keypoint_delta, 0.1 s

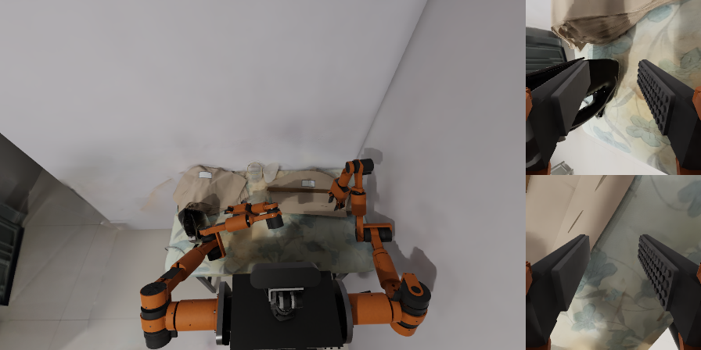R 325 1164 611, 0 100 1, 43 1 -90, 41. L -196 1152 564, -64 73 26, 75 66 -3, 41. Camera 1338, -2 82 57, 100 3 0

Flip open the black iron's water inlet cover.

R503500497497500504502500496 L509513495470483505479463505
